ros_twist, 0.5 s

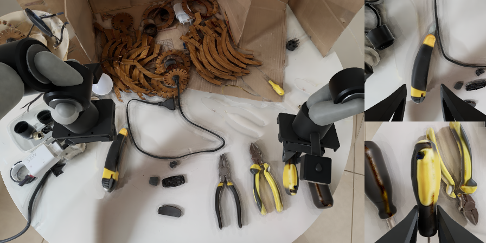R 433 -139 55, -33 6 -94, 18 98 0, 21. L 465 242 95, 0 -12 -99, 4 -99 12, 39. Camera 280 79 603, 39 1 -92, 1 -100 -1

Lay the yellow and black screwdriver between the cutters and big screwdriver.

right_twist: {linear: {x: -0.018, y: -0.007, z: -0.007}, angular: {x: 0.00, y: 0.00, z: 0.26}}
right_gripper: {position: 0.000}
left_twist: {linear: {x: 0.000, y: 0.000, z: 0.000}, angular: {x: 0.00, y: 0.00, z: 0.00}}
left_gripper: {position: 0.040}
